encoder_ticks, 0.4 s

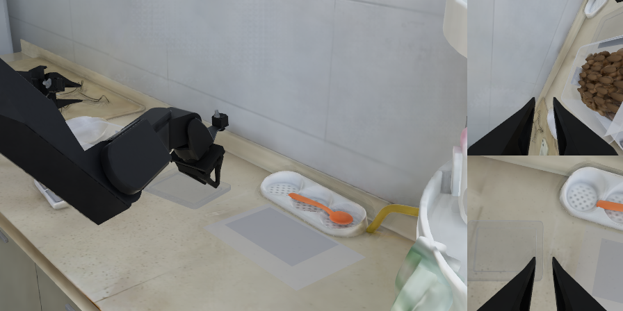R joints -40 8 49 -62 -35 -23 58, 575 -59 53, 48 12 -87, 24 -97 0, 27. L joints 6 -40 -37 117 -31 3 -49, 418 212 206, 98 2 -22, -20 -38 -90, 29. Camera -137 -1043 621, 57 72 -39, 79 -62 0
1592,2139,2610,1337,1649,1783,2703,27,2115,1597,1625,3385,1693,2081,1492,29

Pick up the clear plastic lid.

1590,2134,2610,1357,1645,1792,2687,28,2117,1596,1625,3385,1691,2082,1492,30
